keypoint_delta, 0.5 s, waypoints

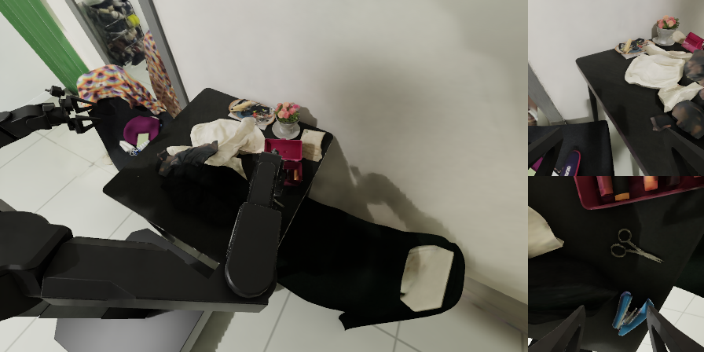R 9 690 366, -4 100 3, 97 5 -24, 56. L -620 597 642, 80 34 49, 52 0 -85, 92. Camera 805, 0 85 52, 100 0 0

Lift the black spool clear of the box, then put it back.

R521502595502502499516496527 L500500500502500496498500504
